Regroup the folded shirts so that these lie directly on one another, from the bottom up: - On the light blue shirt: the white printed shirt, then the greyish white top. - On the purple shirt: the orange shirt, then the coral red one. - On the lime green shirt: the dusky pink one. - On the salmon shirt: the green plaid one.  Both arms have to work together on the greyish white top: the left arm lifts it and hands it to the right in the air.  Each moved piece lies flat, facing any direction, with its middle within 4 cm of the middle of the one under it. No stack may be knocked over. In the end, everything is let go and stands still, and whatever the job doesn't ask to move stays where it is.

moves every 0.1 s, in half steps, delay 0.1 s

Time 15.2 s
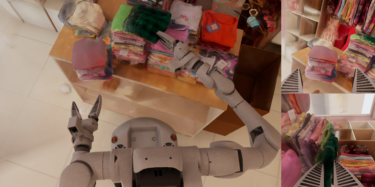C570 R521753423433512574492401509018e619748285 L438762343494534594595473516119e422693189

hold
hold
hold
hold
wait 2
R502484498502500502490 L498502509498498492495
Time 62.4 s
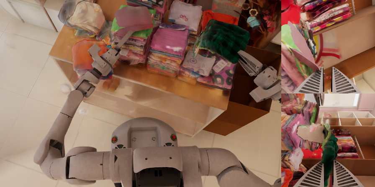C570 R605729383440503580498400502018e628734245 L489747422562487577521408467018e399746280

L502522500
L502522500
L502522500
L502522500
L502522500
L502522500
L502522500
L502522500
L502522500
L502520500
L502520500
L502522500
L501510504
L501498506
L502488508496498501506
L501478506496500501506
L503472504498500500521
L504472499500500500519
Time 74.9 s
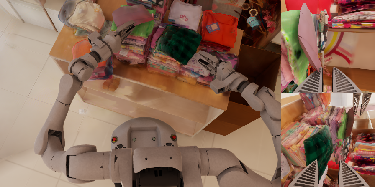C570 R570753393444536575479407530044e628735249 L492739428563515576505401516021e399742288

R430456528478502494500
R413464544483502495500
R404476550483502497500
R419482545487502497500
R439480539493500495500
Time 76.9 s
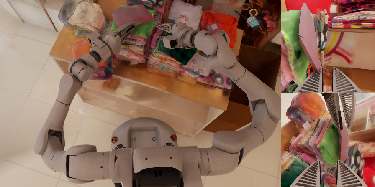C570 R520741420450565557481427566037e615729319 L492739428563515576505401516021e399742288

R449466529496500503500e466458552
R477482517e493468524
R498482513
R503494505
hold
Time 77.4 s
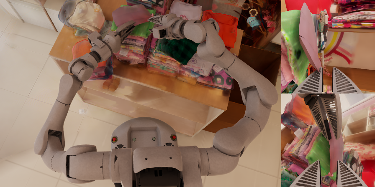C570 R511736424449566555482429568037e607724329 L492739428563515576505401516021e399742288

hold
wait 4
L500508500497496505505
L502514500494494509505
L502518502492492512508
L500518502490490512506
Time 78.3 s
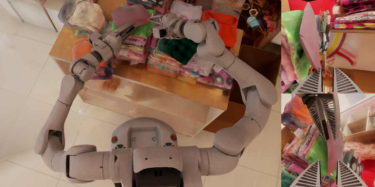C570 R511736425449566555482429568037e607724329 L492741427561520577508402519026e399742289

L500520500490490512509
L500520500491490514507
L498520502491490514509
L496518503490492512507
L498506502495496505500
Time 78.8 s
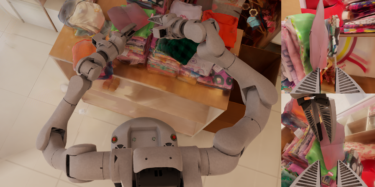C570 R511736425449566555482429568037e607724329 L493746427552534579518406529036e400742293

L499498504e495488507
Le495490503
hold
hold
hold
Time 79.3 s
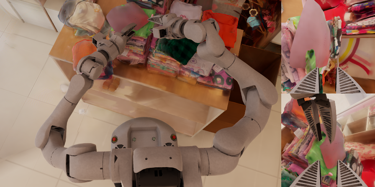C570 R511736425449566555482429568037e607724329 L492747427550536579519407530038e400740294

hold
hold
hold
hold
hold
L496486499496496503489
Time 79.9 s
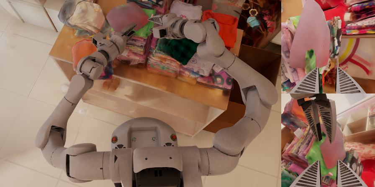C570 R511736425449566555482429568037e607724329 L492747427550536579519407530038e400740295

L489472498495492503489
L488458500496490503482
L486460501497488505488e486458531
L492472502498492502495e484460524
L487482507
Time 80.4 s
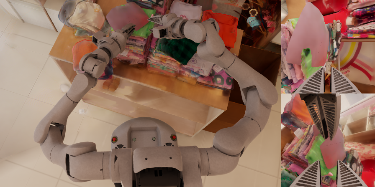C570 R511736425449566555482429568037e607724329 L491741427544540580518408536014e399737299

L496498503
hold
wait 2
L493510514
L487518525498500502500
L480528545496498503494e494470522
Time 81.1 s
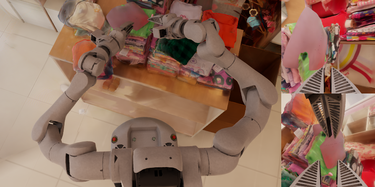C570 R511736425449566555482429568037e607724329 L489741429543540581518409536014e398734301

L476534562496496503494e498468529
L464528573498494502495
L473530567
L487530546500498500496
L496526529
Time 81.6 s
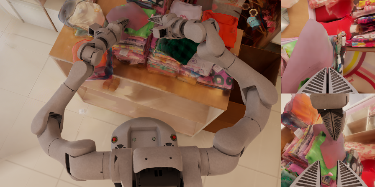C570 R511736425449566555482429568037e607724329 L484750443540543581519410539001e399730306

L502524518e502490512
L503524514e502490510
L496510511
L497502505
L508500500
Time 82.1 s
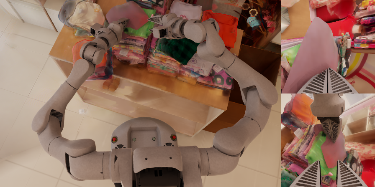C570 R511736425449566555482429568037e607724329 L484755447540543581519410539000e401729308

L518500498
L526500497
L527500494
L516500497
L506500499
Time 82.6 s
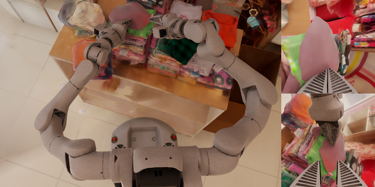C570 R511736425449566555482429568037e607724329 L489755446540543581518410539000e402731310

hold
hold
hold
hold
L507500496
L517500494
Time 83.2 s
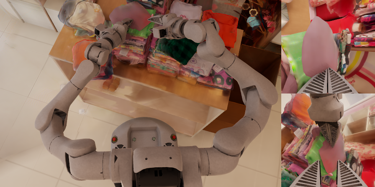C570 R511736425449566555482429568037e607724329 L489755446540543581519410539000e403731310

L523500493
L523500491
L512484489
L502470489e489476506
L489454474500498500514e476470493
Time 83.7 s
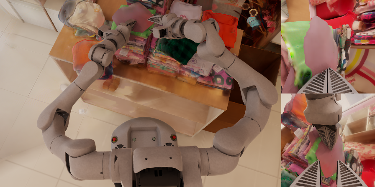C570 R511736425449566555482429568037e607724329 L493754443540544581519410539000e402731310

L478446460502498500506
L468448431504496499506
L459458408504494497500
L460470404502494498500
L463480409502494500500
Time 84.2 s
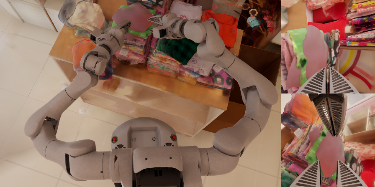C570 R511736425449566555482429568037e607724329 L486739429537540584516408536005e395726302

L474490432e463460448
L484500452498498500500e472458465
L488496480
L496500493
hold
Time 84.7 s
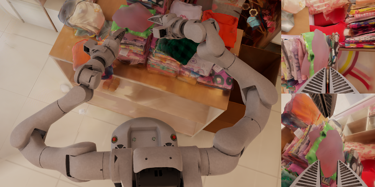C570 R511736425449566555482429568037e607724329 L481736417535539585515408536005e388719292

hold
hold
hold
R515502493504498497500 L490504490502498498500
R527504484505496497500 L479508478
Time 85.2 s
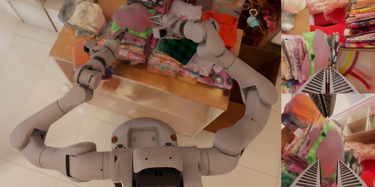C570 R512736425450566556481429567037e611723326 L480735416535538586514407535005e387718289

R553512469511494496500 L468524462502496500500
R573522457517490494500e591496404 L462532453502494500500
R585534448517488493505e600486380 L463544448498494500500
R594538448516490491505 L465548450498496498500
R576544454513492491505 L465548448498496498500e501532412
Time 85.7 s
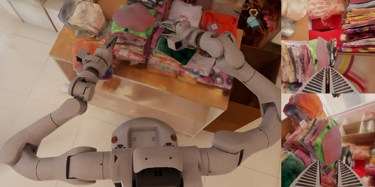C570 R526735418447558562475420554040e625721310 L471735409531533589512405531005e384716275

R561546459507494493500 L466560444496496499500e506544407
R545536469503496495500e530464429 L452560444496494499500
R536530474503496495500e514492446 L439562443496492499500
R527548472 L421582441494488499508
R527558470495498497500 L405594442491486498508
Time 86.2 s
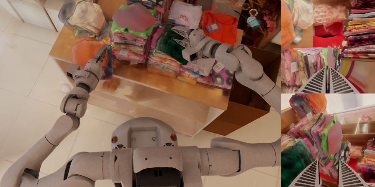C570 R540737411446553566470415544043e635715289 L455746396524532592509405530008e386722249

R531550471500498498500e491566455 L390606453488484500508
R536564466498496498500e480606453 L386610462486484501505
R549558459499498504505 L400594469488486502505
R563548459505498505505 L415580474488488502500
R581572449506500507506 L442554483492490502500
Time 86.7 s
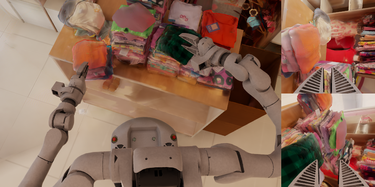C570 R550742407446550568468413538046e632729278 L432767388514539591505408539017e391723230

R597580444506502509500 L461536490496494501500e511508484
R589578447504502511500 L480518494
R580570453502502510500 L491508498
R559548468501502506500
R540532478501502504500
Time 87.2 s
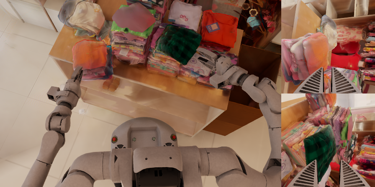C570 R571757396444542571473409533050e624744257 L425773386510542590504409542017e393723227

R520516488
R507508494
R502502498
R502502498
R502502498
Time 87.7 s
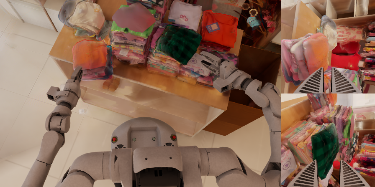C570 R574760394444541572475409532050e621747254 L425773386510542590504409542018e392724228

R502502498
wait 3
R497516505507500505500 L500504512
R494532509514500509500 L501510524
R486550513520500516506 L498520551
R485554517525500522506 L498526570
R480550524523500522500 L496526593500498502492
R478542533520500520500 L495528605500498500492
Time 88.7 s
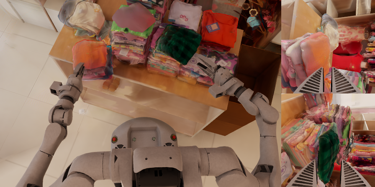C570 R572773397440521577486402516055e612756254 L426782398510544589504410543014e390728242

R469518547513500512500 L490520612500500500493
R462500557505502505500 L490518610
R468488553 L492512600
R474494544502500502500 L494508591e517534574
R487494525 L495508568504498499495e517530554
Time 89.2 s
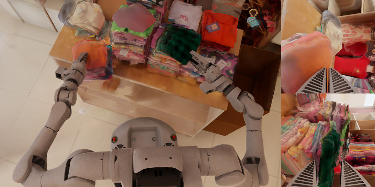C570 R563776407439513578492401511055e605762261 L425791421510545589505410544005e389733264

R497492513 L499510547502498500495
R499494506502500500460 L500516529
R499494504502500500460 L500518518
R498496502500500500465 L502512508
R496496503500500502482 L500506502
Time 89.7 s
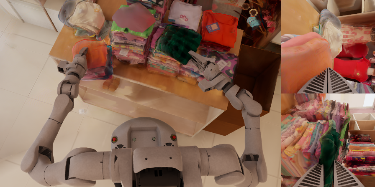C570 R563776409439513578492401510019e604763263 L425794428510544590504410543000e392738272

R498496502500500502482 L510504490
R498496502500500500482 L518504480
L525504471
L524506469
L526508466
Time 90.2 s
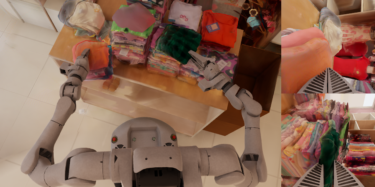C570 R563776409439513578492401510019e604763263 L429794424510543590505410543000e392739269

L524506467
L524506467
L524506469e507512476
L523506471e508514478
L523508471
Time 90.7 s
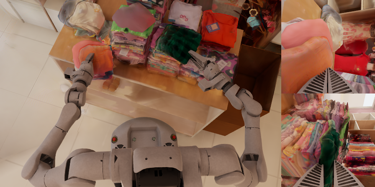C570 R563775409439513578492401510019e604763263 L435794418510543590505410543000e393740265

L512492477
L504478481
L498472468500500500514
L498478449500500498507
L500494420498500498513
